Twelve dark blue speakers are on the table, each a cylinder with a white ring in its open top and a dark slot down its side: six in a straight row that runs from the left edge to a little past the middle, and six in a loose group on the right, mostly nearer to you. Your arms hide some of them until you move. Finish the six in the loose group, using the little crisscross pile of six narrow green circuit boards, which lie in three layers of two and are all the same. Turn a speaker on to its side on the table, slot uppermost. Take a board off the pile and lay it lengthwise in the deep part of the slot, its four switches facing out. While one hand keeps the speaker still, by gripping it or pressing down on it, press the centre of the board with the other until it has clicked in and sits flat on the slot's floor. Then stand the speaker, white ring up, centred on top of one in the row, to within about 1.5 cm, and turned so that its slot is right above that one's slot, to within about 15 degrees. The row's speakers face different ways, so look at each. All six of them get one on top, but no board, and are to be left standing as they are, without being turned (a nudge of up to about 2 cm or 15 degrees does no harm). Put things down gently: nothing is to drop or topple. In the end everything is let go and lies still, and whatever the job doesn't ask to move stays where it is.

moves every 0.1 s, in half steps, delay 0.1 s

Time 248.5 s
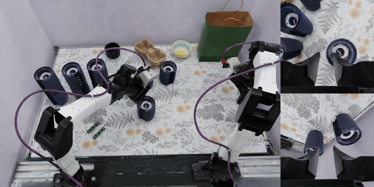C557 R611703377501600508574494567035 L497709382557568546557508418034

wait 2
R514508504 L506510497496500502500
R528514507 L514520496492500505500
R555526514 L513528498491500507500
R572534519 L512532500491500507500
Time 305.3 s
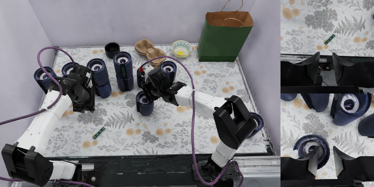C557 R504717388459569559580496560035 L438699356495593535600502506034

R505504499
R504504498501502498465
R502504497500500500465
R502504497500500500479
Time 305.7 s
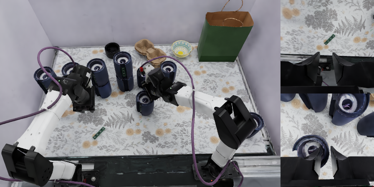C557 R504716388460569560581496558019 L438699356495593535600502506034

R504504498499500497484
R504504498499500497484
R504504498499500497484
R503504499
R503504499
R503490499
R503474499500500500490
R503452499
R503432499
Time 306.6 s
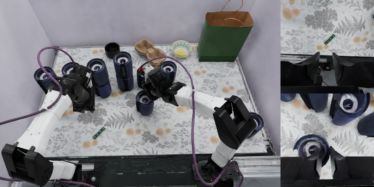C557 R504716388460569560581496558017 L438699356495593535600502506034

R503404499501498503490
R497374505504494509490
R493330519510490515490
R483332529516490521490
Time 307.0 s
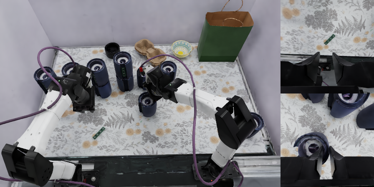C557 R509715384469579552581493559016 L438699356495593535600502506034

R470342538522492529490
R467324543525490533490
R467346532523488532490
R464354530523488532490
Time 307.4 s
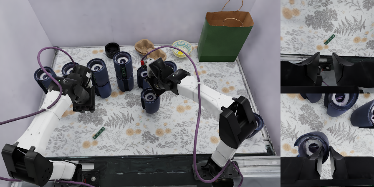C557 R511706386469580551580493559016 L438699356495593535600502506034

R471336553528488531490
R474354545527488530490
R470360543527490530490
R478342557531488530490
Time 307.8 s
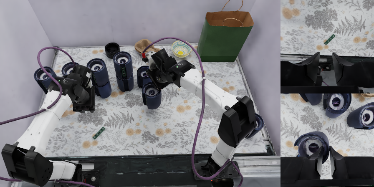C557 R512698388467580550579494561016 L438699356495593535600502506034

R474360545528488528490
R470364543527488530490
R473368561532488528490
R477370575531486525490
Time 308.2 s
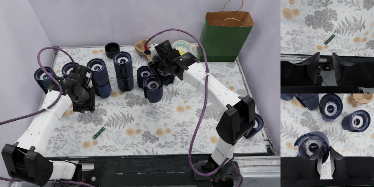C557 R514691392466579551578493562016 L438699356495593535600502506034

R475376569530488524490
R480368581536488526490
R474370584537486524490
R467376569534486525490
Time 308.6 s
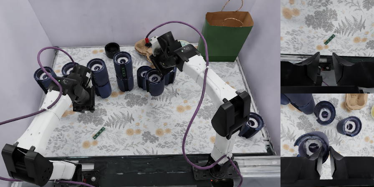C557 R516687401466579551577492563016 L438699356495593535600502506034

R462376584536486526490
R463382571535486528490
R456378579535486528490
R454376578536488530490
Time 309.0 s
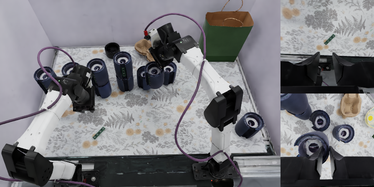C557 R514686410465578552576490565016 L438699356495593535600502506034

R455376569534488529490
R454382559533488531490
R456388546531488530490
R459390538531488530490
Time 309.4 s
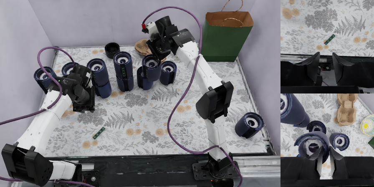C557 R512684418464576554575490565016 L438699356495593535600502506034

R460390537530488532490
R464386534532488533490
R465388533532488533490
R468390527535490532490
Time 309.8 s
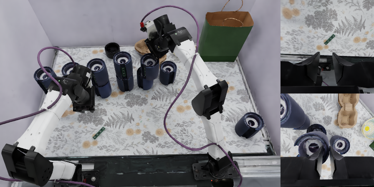C557 R510686421462576552575492566016 L438699356495593535600502506034

R466394526535490532490
R463396527535490532490
R465390524535490532490
R463388520534490529490
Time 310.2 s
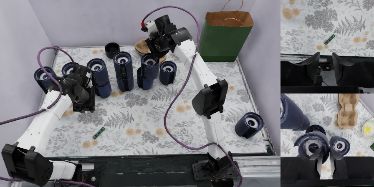C557 R510687422461576552575493566016 L438699356495593535600502506034

R464388521534490529490
R466388519534490529490
R467388520534490529490
R466390519534490529490
R469392517531492525490
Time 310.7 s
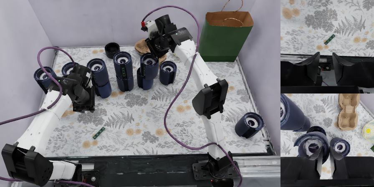C557 R509687423458574552574494567016 L438699356495593535600502506034

R476402514529494522490
R484418511525498517490
R489440514521500512490
R493464517514502508490
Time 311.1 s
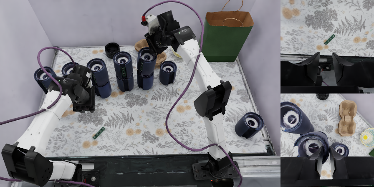C557 R507677423451566557572494569016 L438699356495593535600502506034

R494490518507502504490
R496510514
R498514511
R498514508
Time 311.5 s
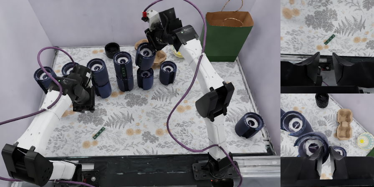C557 R506672424449561560572493569016 L438699356495593535600502506034

R498514508
R499518509
R499520509
R500520507
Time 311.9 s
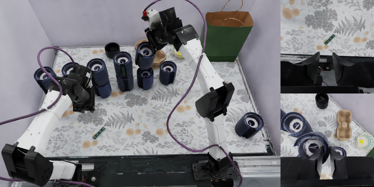C557 R506671424448560561572493569016 L438699356495593535600502506034

R500520504
R501514503
R502508501
R504506500
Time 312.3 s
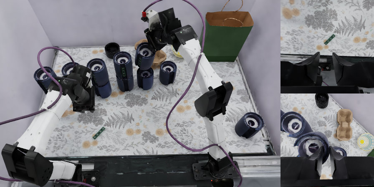C557 R505673425449561560572493569016 L438699356495593535600502506034

R503506499
R503506499
R503506499
R503506499
R501506498
R501506498
R501504498
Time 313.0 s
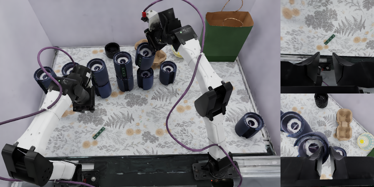C557 R505673425449561560573493568016 L438699356495593535600502506034

hold
R501496498
hold
R501496498
R499504497499498497490
R499512497496496495490
R499520497494494494490
R499528497492492490490
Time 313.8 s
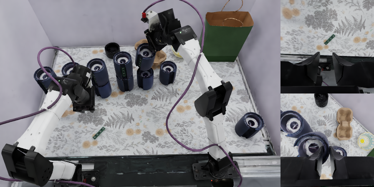C557 R506674425450562560573493568016 L438699356495593535600502506034

R499526497492492490490
R499524495492490490490
R501520491491490492490
R501516487491490492490
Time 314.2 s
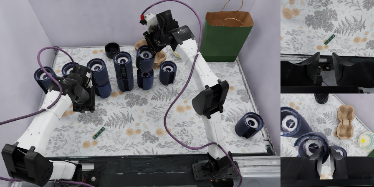C557 R505679426451566557571492570016 L438699356495593535600502506034

R499512486491490495490
R500516484491490495490
R500520484490488494490
R498518483490490494490
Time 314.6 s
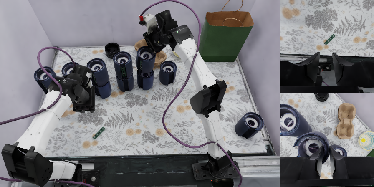C557 R505680426452568556570492571016 L438699356495593535600502506034

R499514486491490495490
R500514484490492497490
R502508480492492498490
R500506481494492499490
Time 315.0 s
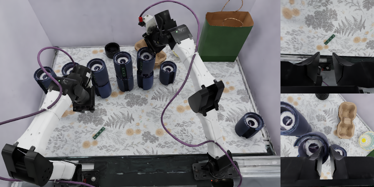C557 R505681427452569554569491572016 L438699356495593535600502506034

R498504483494492499490
R500506484494494499490
R502504485494496499490
R501502491
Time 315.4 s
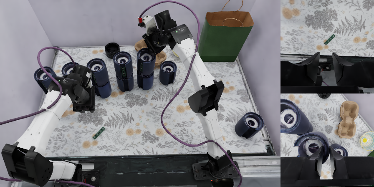C557 R505682425451570552567493574016 L438699356495593535600502506034

hold
hold
R498500503
R500506504
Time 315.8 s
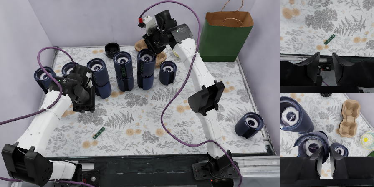C557 R505681424450570551567493574016 L438699356495593535600502506034

R500508504
R500506504
R500506504
hold
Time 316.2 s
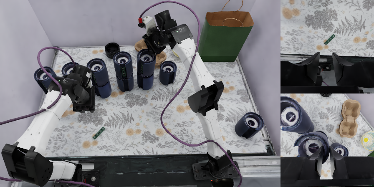C557 R505682424451571551567493574016 L438699356495593535600502506034

hold
R503494499
R501496498
R500502500 L504506498500506500500
R501510503498500499490 L509512493499514502500
R499516502 L517532487496528502500
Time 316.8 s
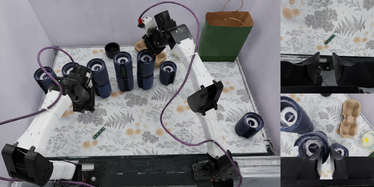C557 R505683425451571550566494574016 L438699356495593535600503506034

R500512504498500499490 L522552478494542503500
R500518504 L527572474494554503500
R500518504497500498490 L526578476496560502500
R500522504 L524578484501564498500
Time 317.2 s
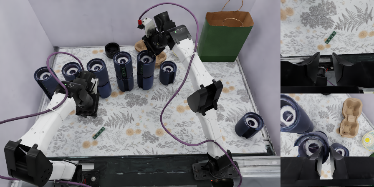C557 R505685425451572549566494575016 L440708352497595530599506490034

R498524503 L523576493502564497500
R498520503 L522576502503566495500
R500518504 L524576507503566495500
R499508502 L523578509500562496500
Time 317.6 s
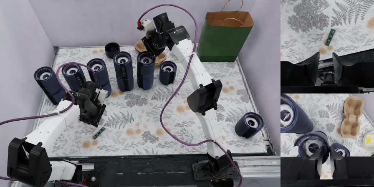C557 R505687425452573549566494575016 L441721349504596526593506464034

R499506502 L523582509500556496500
R499506502498500499520 L519570507500542496500
R499506502498500499520 L518556506501532494500
R500506500498500499518 L517530507503522495500
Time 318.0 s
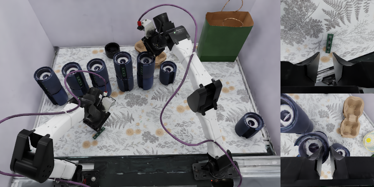C557 R504684426450570550566493575025 L442732349509597523583506444034

R510544492486502492500 L513518505501516494500
R518554481479504488500 L512510500500512496500
R520536477484504488500 L509510493499508495500
R521506475491504492500 L508510491498508496500
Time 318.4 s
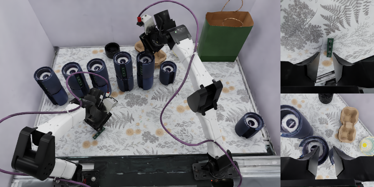C557 R502681428447567553565492575034 L442734351511596524580506440034

R522490474494504494500 L508510491496506495500
R522474471498504496500 L508508491498506496500
R523458472 L506506494
R529454471500514500500 L503504495
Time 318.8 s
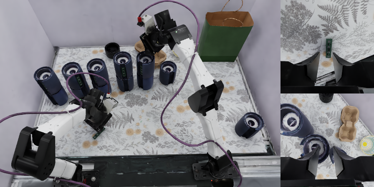C557 R503680426447566553565492575034 L443735350513596523579505439034

R536458470496522502500
R553484466486534504500
R564482466489544507500
R574488465487552511500
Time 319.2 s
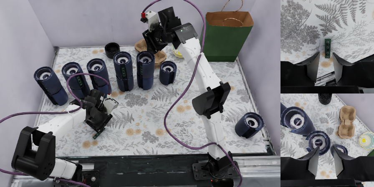C557 R506673422449565556571495570034 L444735350513596523578504438034

R580490463486558512500
R579492468486560515500
R578504470482560515500
R579520468478560513500
